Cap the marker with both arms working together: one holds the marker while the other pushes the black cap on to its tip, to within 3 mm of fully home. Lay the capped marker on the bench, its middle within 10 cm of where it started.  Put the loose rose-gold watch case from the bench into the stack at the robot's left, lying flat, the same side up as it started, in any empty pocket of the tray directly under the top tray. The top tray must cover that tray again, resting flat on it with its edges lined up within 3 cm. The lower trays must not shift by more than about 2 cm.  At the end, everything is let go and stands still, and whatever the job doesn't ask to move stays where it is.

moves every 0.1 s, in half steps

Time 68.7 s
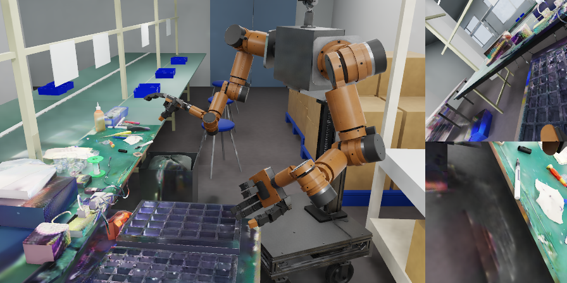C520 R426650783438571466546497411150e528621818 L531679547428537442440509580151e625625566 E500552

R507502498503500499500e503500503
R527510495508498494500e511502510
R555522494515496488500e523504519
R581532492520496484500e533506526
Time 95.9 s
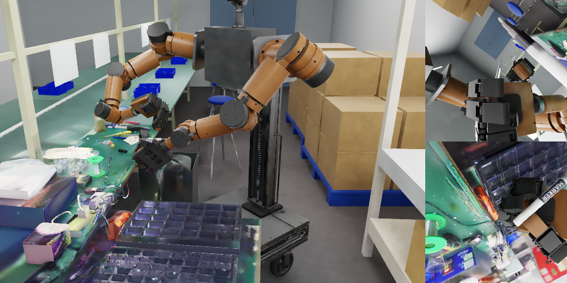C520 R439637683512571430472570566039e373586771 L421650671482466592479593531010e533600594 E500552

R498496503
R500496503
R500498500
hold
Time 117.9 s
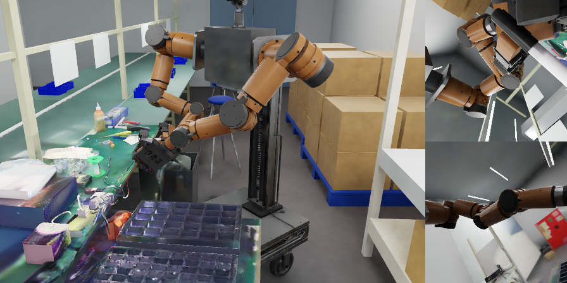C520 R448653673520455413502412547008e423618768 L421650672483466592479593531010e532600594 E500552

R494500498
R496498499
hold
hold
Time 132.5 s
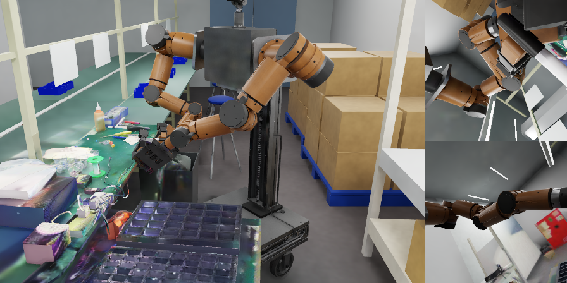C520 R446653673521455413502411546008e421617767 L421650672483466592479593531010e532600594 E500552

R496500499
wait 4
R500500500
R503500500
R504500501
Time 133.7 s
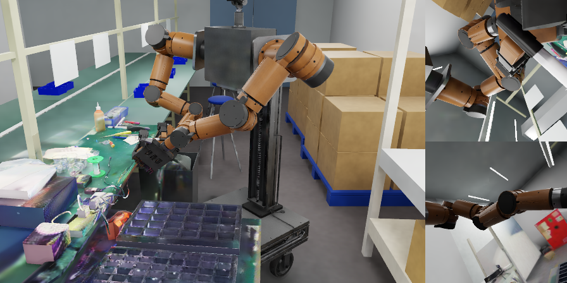C520 R446653673520455413503412547008e422617767 L421650672483466592479593531010e532600594 E500552

hold
hold
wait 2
R512502501
R520502503
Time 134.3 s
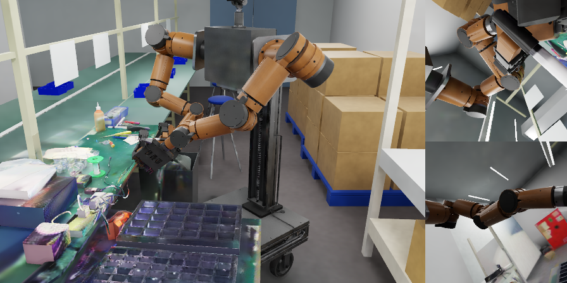C520 R448653673520455413503412547008e423617767 L421650672483466592479593531010e532600594 E500552

R525502504
R524502506
R513502503
R513502503502500497500
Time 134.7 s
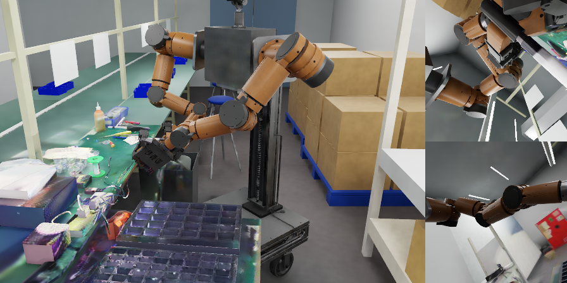C520 R452653674520455413502411546008e427617766 L421650672483466592479593531010e532600594 E500552

R518500503
R516500502500500497500
R513502503
R513502503500500497500
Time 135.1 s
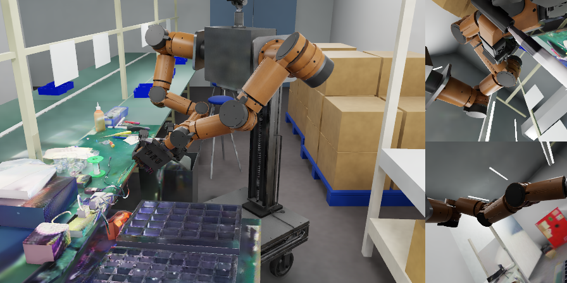C520 R456653675519455413500411546008e429618766 L421650672483466592479593531010e532600594 E500552

R515500504
R512500501501498498500
R507500501
R504500501
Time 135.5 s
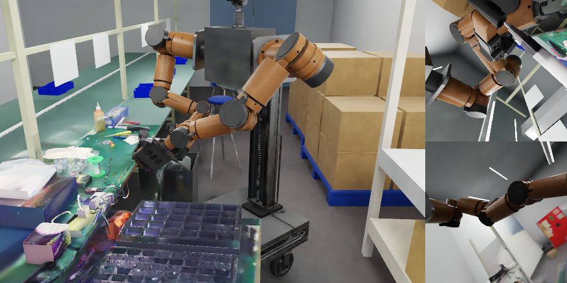C520 R458653675520455413499411546008e430618766 L421650672483466592479593531010e532600594 E500552

R500500500
R493500499500500497500
R491500498
R491498498
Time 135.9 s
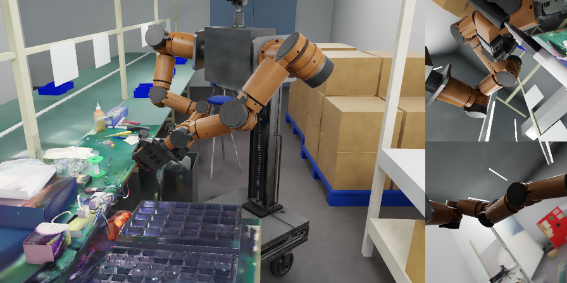C520 R457653675519455413498411546008e429618767 L421650672483466592479593531010e532600594 E500552

R493498499
R494498498501500498500
hold
R496500499
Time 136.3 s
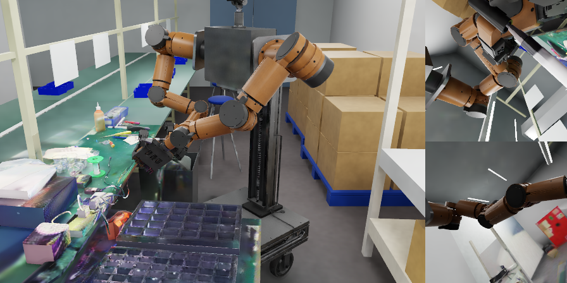C520 R456653675519455413497411545008e427618767 L421650672483466592479593531010e532600594 E500552

R494500501
R496500499
R496500499
R496498499500500497500
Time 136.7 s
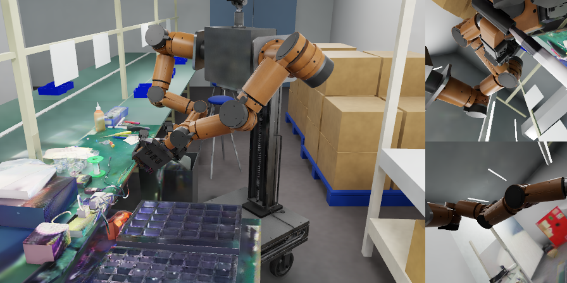C520 R455653675519455413497411545008e426618767 L421650672483466592479593531010e532600594 E500552

R496498499
R496500499e493496489
R496500499e493496489
R496498499
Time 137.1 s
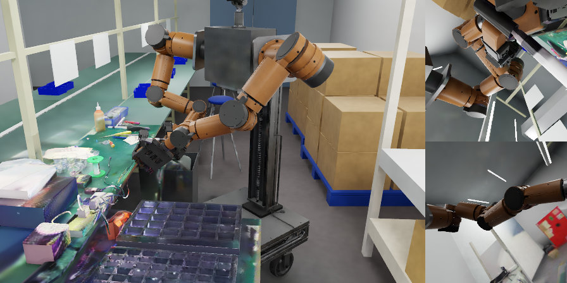C520 R454653674518455413496411545008e425617766 L421650672483466592479593531010e532600594 E500552

R496498499
R496498499
hold
hold
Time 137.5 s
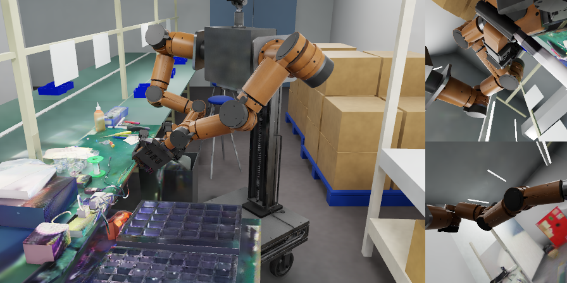C520 R453652674518455413496411545008e424617766 L421650672483466592479593531010e532600594 E500552

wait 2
R496500499502500497500
R494498498
R494498498
R496500499
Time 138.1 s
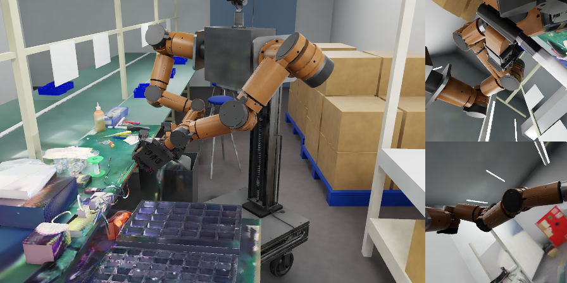C520 R452652674518455412495411544008e423617766 L421650672483466592479593531010e532600594 E500552

R496500499
R496500499
hold
R496500499
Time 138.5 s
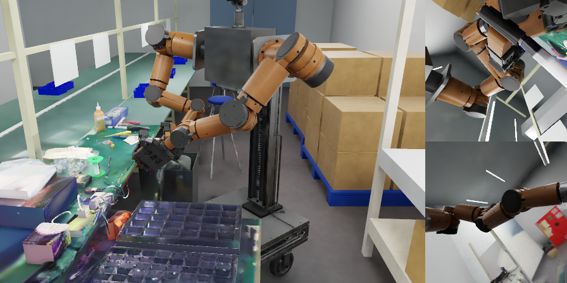C520 R451652674518455412495411544008e422617766 L421650672483466592479593531010e532600594 E500552

R496500499
hold
R497498500499500494500
R497498500501500493500
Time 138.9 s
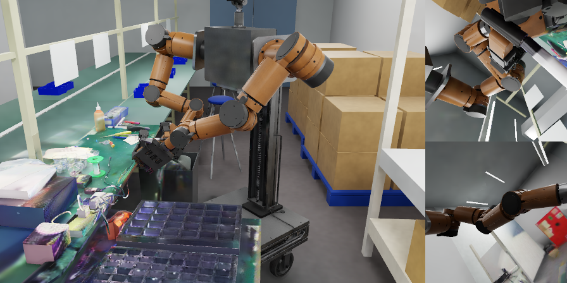C520 R451652674517455412493411544008e421617766 L421650672483466592479593531010e532600594 E500552

R497500500502500491500
R498500499503500490500
R497500500502500491500
R497500500502500491500
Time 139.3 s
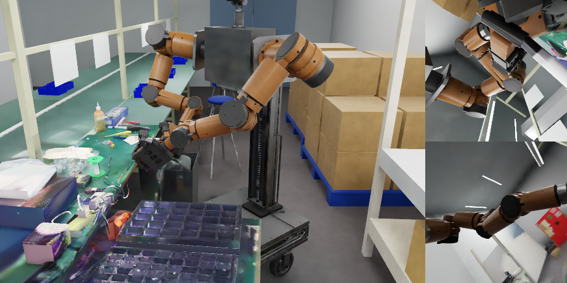C520 R451652674514455412486411543008e419616767 L421650672483466592479593531010e532600594 E500552

R497502500501500498500
R498502499499500504500
R498502499498500509500
R497502500496500512500
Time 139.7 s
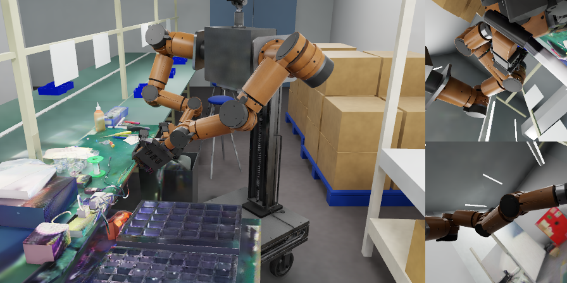C520 R450652674515455412490411544008e419616767 L421650672483466592479593531010e532600594 E500552

R497502500497500510500
R498502499498500509500
hold
hold
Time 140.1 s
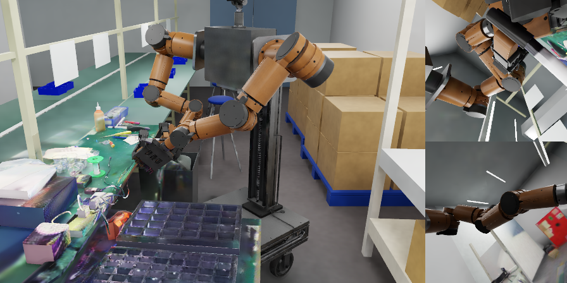C520 R449653674518455413495411545008e421616766 L421650672483466592479593531010e532600594 E500552

hold
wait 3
R496500499499502504500
R493500499498502509500
hold
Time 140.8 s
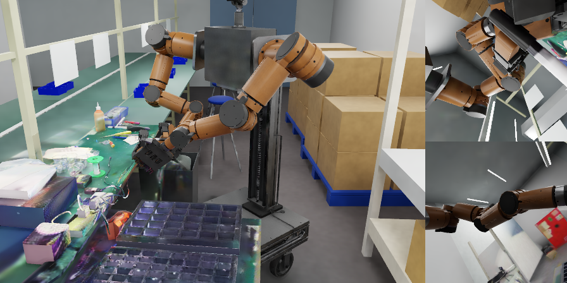C520 R449653673518455413498411546008e421616766 L421650672483466592479593531010e532600594 E500552

R496500499
R494500498500500503500
R494502498501500506500
R496502499
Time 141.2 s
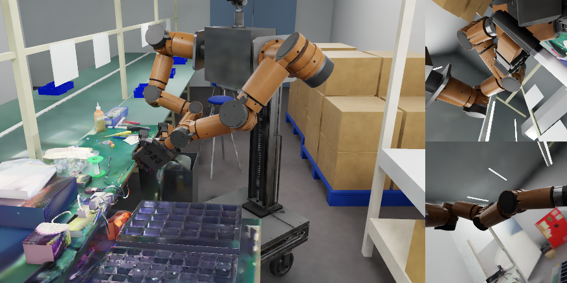C520 R447653673520455413500411546008e421616766 L421650672483466592479593531010e532600594 E500552

R497500500499500502500
R496500499
R496500499
R496500499
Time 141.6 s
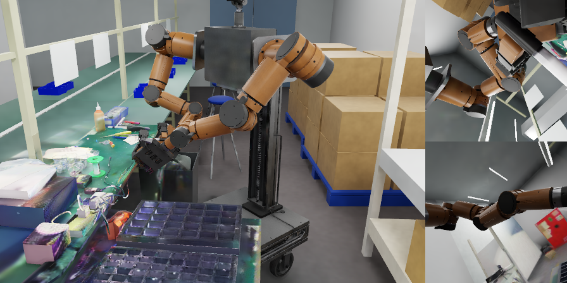C520 R447653673520455413501411546008e421616766 L421650672483466592479593531010e532600594 E500552

R496500499
R496498499
R496498499
R496500499
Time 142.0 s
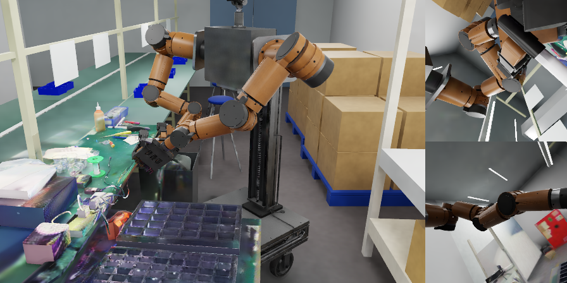C520 R446653673520455413501411546008e420616766 L421650672483466592479593531010e532600594 E500552

R496500499
R496500499
hold
hold
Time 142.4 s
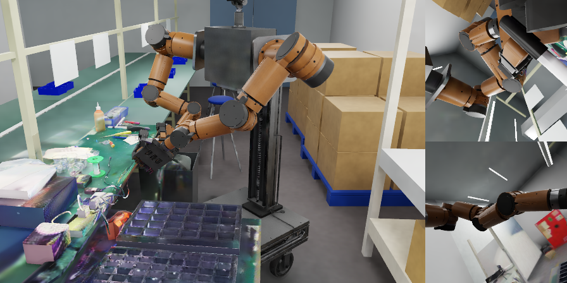C520 R445653673520455413501411546008e419616766 L421650672483466592479593531010e532600594 E500552

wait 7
R503500500
R504500501
R504500501
R506502502
R506502502
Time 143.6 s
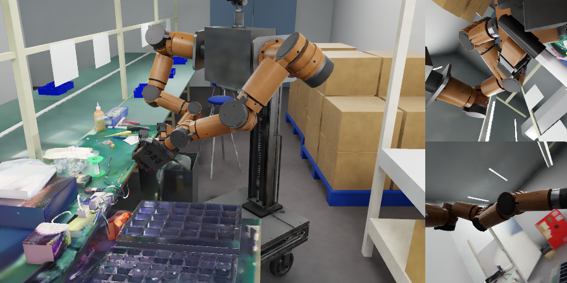C520 R446653673520455413501411546008e420616766 L421650672483466592479593531010e532600594 E500552

hold
hold
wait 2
R507500501
R512500501
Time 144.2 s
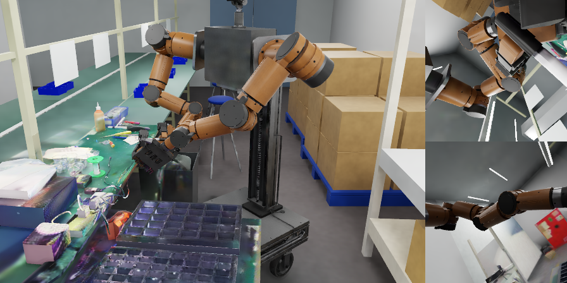C520 R447653673520455413501411546008e421616766 L421650672483466592479593531010e532600594 E500552

R509502502
R507502501
R509502502
R508500503
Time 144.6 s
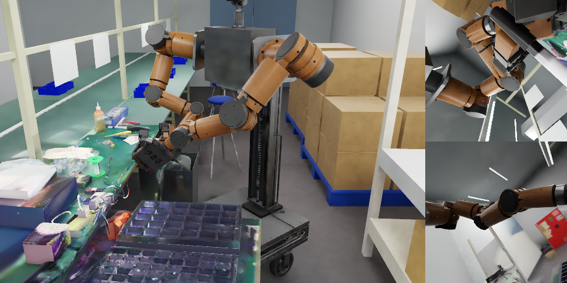C520 R449653673520455413501411546008e422617766 L421650672483466592479593531010e532600594 E500552

R504500501
hold
R497500500
R493500499
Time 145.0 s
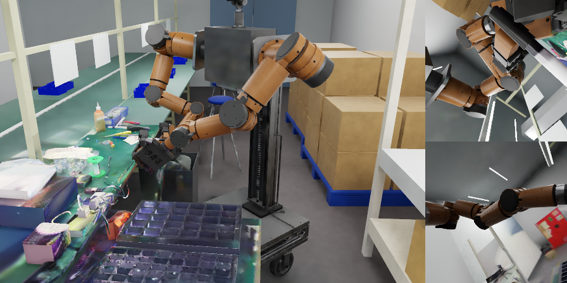C520 R449653674520455413501411546008e422617766 L421650672483466592479593531010e532600594 E500552

R492500497
R494498498
R496498499
R496500499
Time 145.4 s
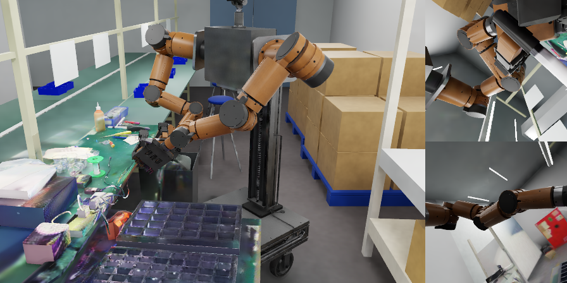C520 R447653673520455413501411546008e421616766 L421650672483466592479593531010e532600594 E500552

R496500499
R496500499
R496500499
R496498499
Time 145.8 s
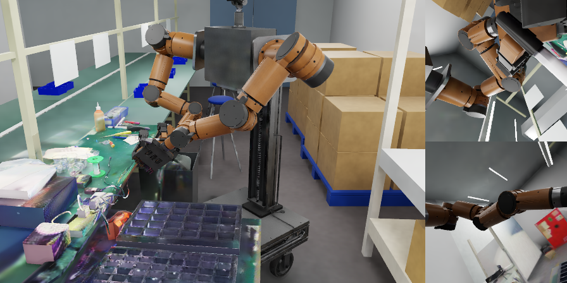C520 R447653673520455413501411546008e421616766 L421650672483466592479593531010e532600594 E500552

R496498499
R496500499
R496500499
R496500499
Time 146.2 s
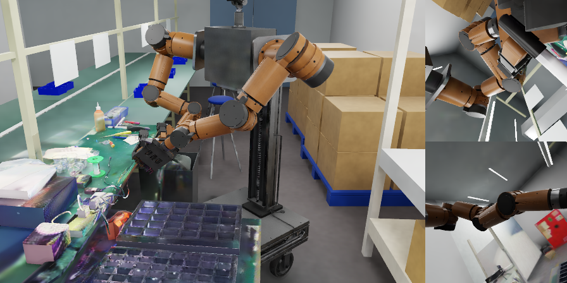C520 R446653673520455413501411546008e420616766 L421650672483466592479593531010e532600594 E500552

R496498499
R496498499
R496500499
hold
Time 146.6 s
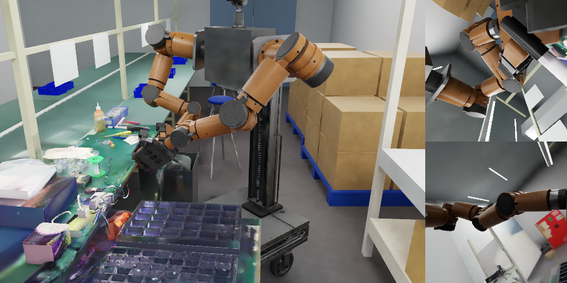C520 R445653673520455413501411546008e419616766 L421650672483466592479593531010e532600594 E500552

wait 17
R502500501
R503500500
R504500501
R504500501
R506502499
R504502501
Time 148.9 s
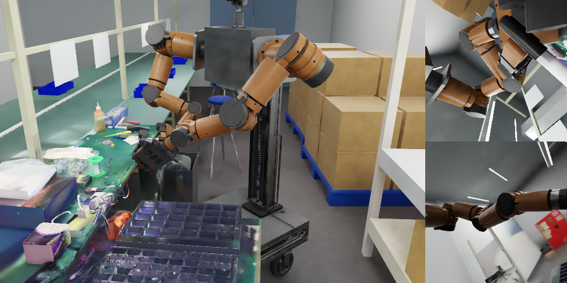C520 R445653673520455413501411546008e420616766 L421650672483466592479593531010e532600594 E500552

R504500501
hold
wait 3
R509502502
R515502504
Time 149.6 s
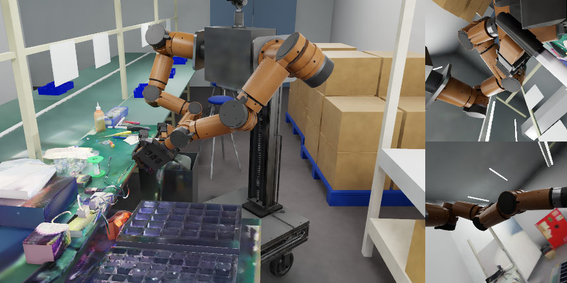C520 R447653673520455413501411546008e421616766 L421650672483466592479593531010e532600594 E500552

R519502505
R522502504
R525502504
R526502505
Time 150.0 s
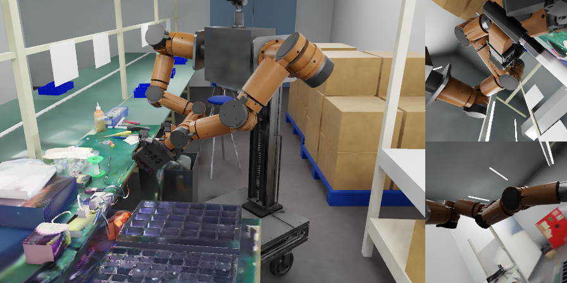C520 R452653674520455413501411546008e425617765 L421650672483466592479593531010e532600594 E500552

R525502504
R522504504
R515502504
R513502503
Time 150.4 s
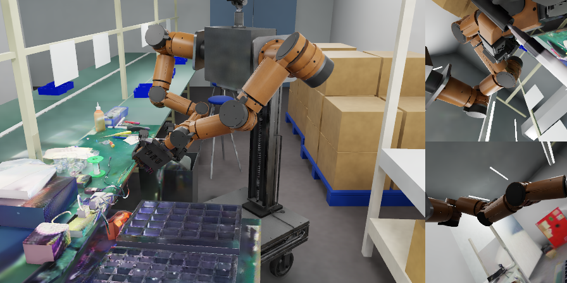C520 R456654675520455413501411546008e429617765 L421650672483466592479593531010e532600594 E500552

R516502502
R516500502
R509500502
R506500502501500498500
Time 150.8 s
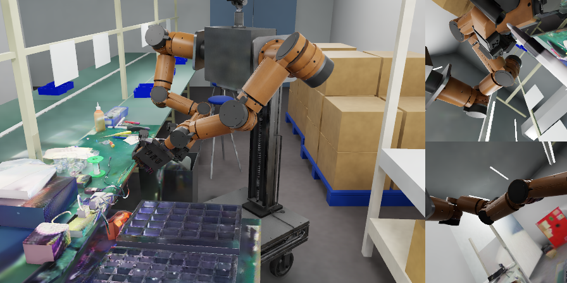C520 R458654675520455413501411546008e431617765 L421650672483466592479593531010e532600594 E500552

R497498500501500496500
R491498498
R490498497501500496500
R491498498
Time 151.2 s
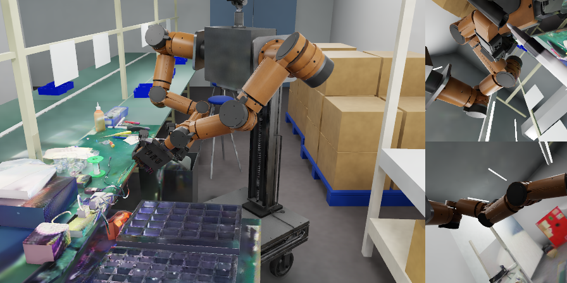C520 R457653675518455413498411545008e429617765 L421650672483466592479593531010e532600594 E500552

R491498498
R493498499501500498500
R493498499
R494498498500500497500
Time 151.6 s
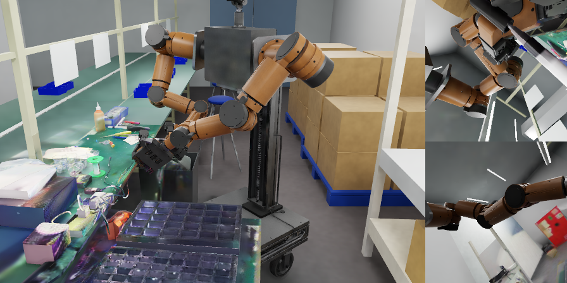C520 R455653675518455412497411545008e427617766 L421650672483466592479593531010e532600594 E500552

R494498498
R494498498
R496498499501500498500
hold
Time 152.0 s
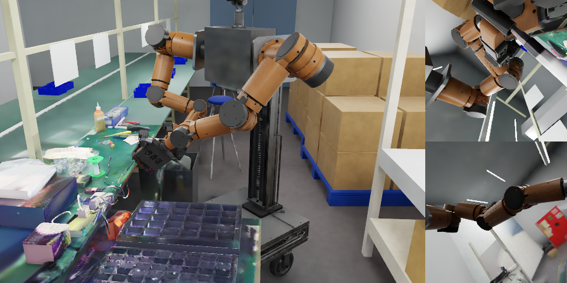C520 R454653675517455412495411545008e425617766 L421650672483466592479593531010e532600594 E500552

R496500499
R496500499
R496500499 Le492492497
R496498499 Le492492497
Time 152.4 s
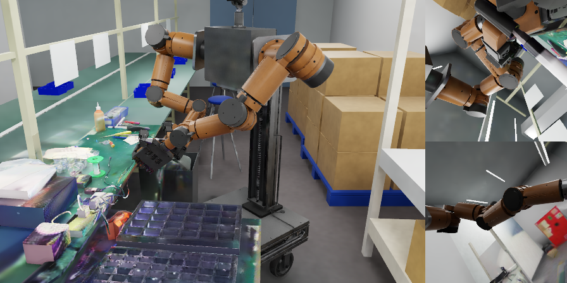C520 R454653675517455412495411545008e425617766 L421650672483465592479593531010e532599594 E500552

R496498499
R496500499500500497500
R496498499
R496498499
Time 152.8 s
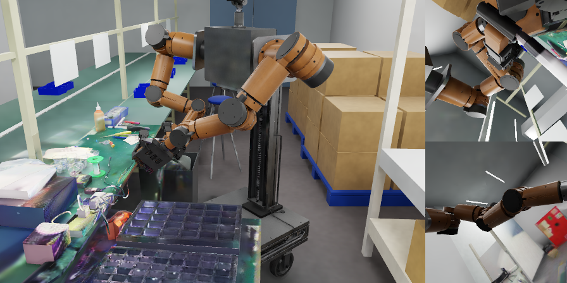C520 R453652674517455412494411545008e424617766 L421650672483466592479593531010e532599594 E500552

hold
Re493496492
Re493496492
hold
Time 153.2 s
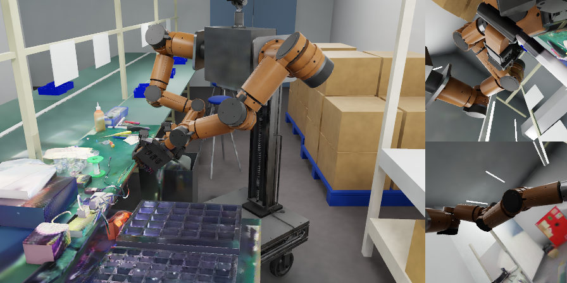C520 R452652674517455412494411545008e423616765 L421650672483466592479593531010e531599594 E500552

hold
hold
hold
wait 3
R496500499
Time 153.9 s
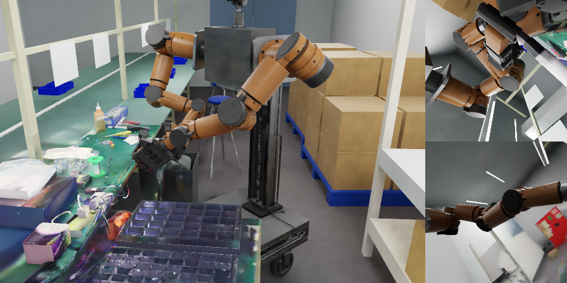C520 R452652674517455412494411545008e423616765 L421650672483466592479593531010e531599594 E500552

R493498499
R494498498
R494500498
R496500499
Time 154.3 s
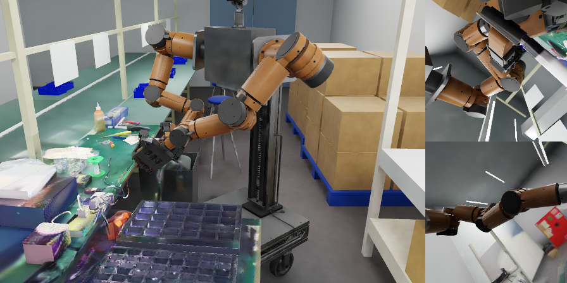C520 R451652674517455412494411545008e422616765 L421650672483466592479593531010e531599594 E500552

R496498499
hold
R496500499
R496500499
